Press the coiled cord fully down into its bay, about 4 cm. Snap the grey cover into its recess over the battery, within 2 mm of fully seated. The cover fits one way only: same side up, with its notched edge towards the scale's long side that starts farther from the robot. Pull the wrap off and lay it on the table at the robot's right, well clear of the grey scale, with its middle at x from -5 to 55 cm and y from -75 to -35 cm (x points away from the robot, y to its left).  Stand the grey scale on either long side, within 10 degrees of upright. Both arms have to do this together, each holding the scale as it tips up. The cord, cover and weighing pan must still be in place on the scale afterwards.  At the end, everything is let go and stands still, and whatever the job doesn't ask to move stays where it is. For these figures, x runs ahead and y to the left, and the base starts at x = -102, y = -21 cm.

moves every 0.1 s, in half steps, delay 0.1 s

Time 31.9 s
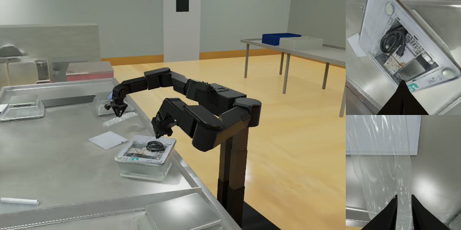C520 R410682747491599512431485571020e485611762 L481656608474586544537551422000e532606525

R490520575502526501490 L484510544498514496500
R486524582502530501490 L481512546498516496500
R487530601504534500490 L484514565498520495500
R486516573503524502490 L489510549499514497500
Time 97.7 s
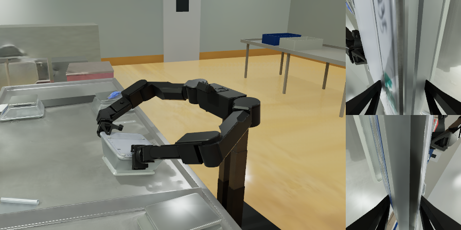C520 R416668637528534410542412480042e454622729 L453676595446548569502583444066e536620521

R579388499466488538490 L533426539486506545490
R586396503468488539490 L536432541486506545490
R590402503469488538490 L539438541485506542490e520488489
R592412504470486536490 L540444539486506540490e518492492
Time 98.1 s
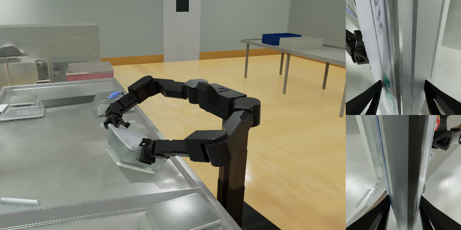C520 R426660642519529406562423489042e461619741 L461670599435541564482573434064e541618518

R594430510475486532490e545496554 L540452535487504539490
R593446514479488529490 L540460530487504539490
R594462521480490528490 L544468528487504539490
R594476526484490528490 L545476521488502537490
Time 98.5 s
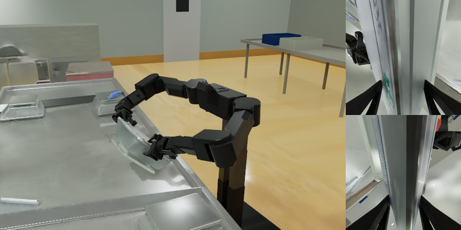C520 R436655648513523404578438496041e471617751 L470667603427532560466559427063e544618516

R593484530484490528490 L548484516487502534490
R592488532484490528490 L549492512486500533489
R591490531484490528490 L548502509486498533491
R588496531487492527490 L546510508487496532491
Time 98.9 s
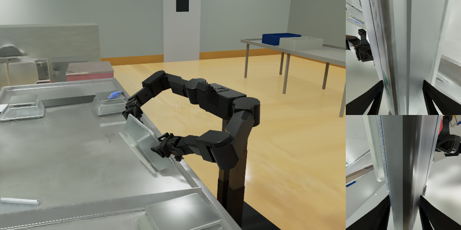C520 R448654656509515402591458502041e480614759 L480665608422520559452541423059e544621516

R585502529490492526490 L541516505486496529492
R578506525492492523490 L532522504486496524494e504552500
R556506515496494511490 L514520496489496515500e510546499
R551508511496496507490 L507522492494494510500
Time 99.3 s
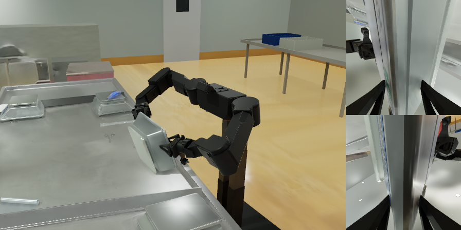C520 R458654661508510401597475505040e487611763 L488666612420509559445527421054e544628517

R551510511494496510490 L505522491490494513500
R551510511497494510490 L504524493490494513500
R540508506501494503490 L498520495491496508500e508534502
R536506506501496503490 L495518493491494508500e514538499
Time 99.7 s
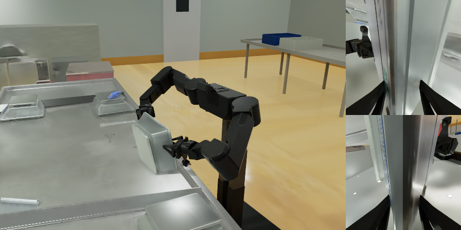C520 R462655663508506400598484506040e490610765 L491667613419506558444519420050e544634517

R536506506498496503490 L497516489495492509500
R538504505498496503490 L496514491493494508500
R533502503 L492512489492496509500
R534500505501494503490 L492510491492496509500e514524499
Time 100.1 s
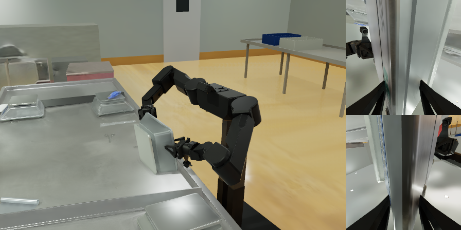C520 R465656664507505400599488507040e492609766 L493667613418503558444517419050e546639517

R534500505498496503490 L494512490491494511500e516530500
R533498503499496502490 L493512487496492507500
R528496500 L489510487495494504500
R523494499 L487510486495496504500
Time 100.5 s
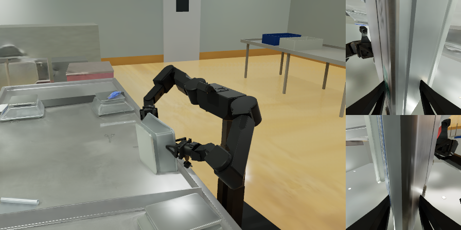C520 R466656665507504400599491507040e493609766 L495668614418502557443513419050e547642517

R523494499 L487510486495496504500
R523494499 L486510485495494504500
R524494498 L486510485495494504500
R524494498 L489508487495496504500
R523494497 L488510489
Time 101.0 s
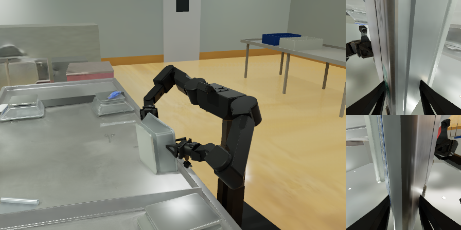C520 R467656665507504400599491507040e493609766 L495668614418501558443512419050e547642517

R523494497 L488510489
R523494497 L490508490
R523494497 L490510490
R523494497 L490508490
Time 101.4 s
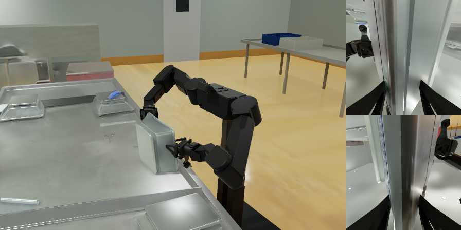C520 R467656665507504400599491507040e493609766 L495668614418500558443512419050e547642517

R523494497 L490508490
R523494497 L490508490
R523494497 L490508490
R523494497 L490508490
R523494497 L490508490
R523494497 L490508490
R512498500500496500490 L494504494498498499460
R501500503500498500490 L501500498500502500460
R500502504500498500540 L501500498500502500540
R500502504502500501540 L500502496500500500540e509504496
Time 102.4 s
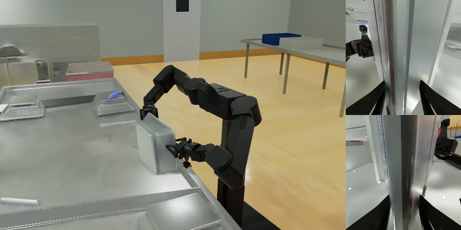C520 R467657665509504400599491508049e493609766 L495668614418499558443512419053e548642517

R495502502502502501540 L499500497500500500540e508504498
R496498502500502500531 L506498506501502498526
R496498502500502500518 L510498510504504498512
R496500502502500501508 L508496509503502499505
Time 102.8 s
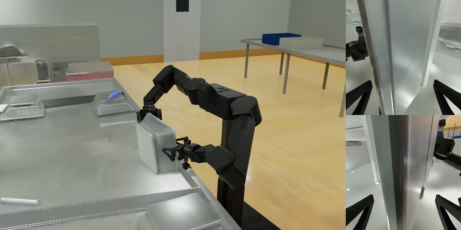C520 R467657665509504400599491508099e492609766 L494668612417501556444511418099e549642517

L508496507
R495498501 L507496508
R495498501 L503496506
R495492513 L510494499
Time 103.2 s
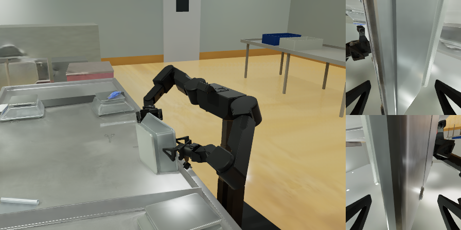C520 R467657665509505401599491509099e493609766 L494668613418500557444512418099e550642516

R494488522 L517488491
R487482534 L527486481
R481480542501506503500 L529484466
R479472550500506504500 L534480460e574476471
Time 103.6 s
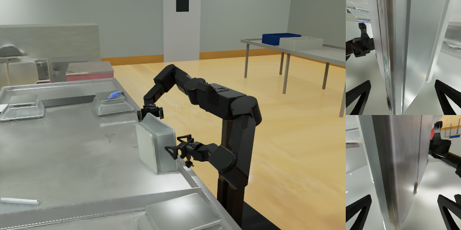C520 R469655669512505401599489511099e496607767 L499666612419500558443514419099e554641515

R478462552499506506500 L536468461e581470470
R475458552499508506500 L535462458
R476456551500506504500 L535464462
R479460545500506504500 L530460467
